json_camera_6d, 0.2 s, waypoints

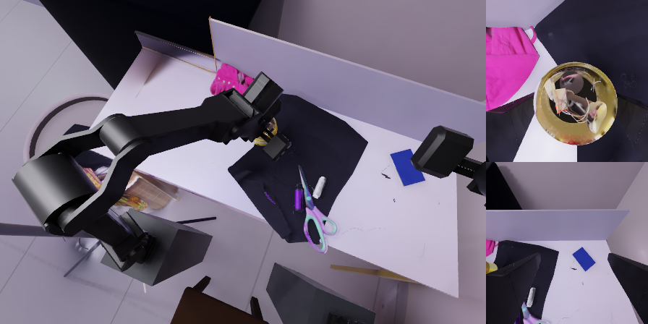R 349 -17 375, 28 -44 85, 92 36 -12, 86. L 51 -86 643, 35 -4 94, 69 68 -23, 86. Camera 627, 0 -32 -95
{"right": {"position": [0.349, -0.017, 0.375], "rotation": [0.256, -0.822, -0.509, 0.925, 0.362, -0.120], "gripper": 0.086}, "left": {"position": [0.051, -0.086, 0.643], "rotation": [0.630, -0.729, -0.268, 0.695, 0.683, -0.225], "gripper": 0.086}}

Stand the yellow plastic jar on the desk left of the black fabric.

{"right": {"position": [0.349, -0.017, 0.375], "rotation": [0.256, -0.822, -0.509, 0.925, 0.362, -0.120], "gripper": 0.086}, "left": {"position": [0.052, -0.086, 0.644], "rotation": [0.633, -0.724, -0.274, 0.690, 0.688, -0.222], "gripper": 0.062}}
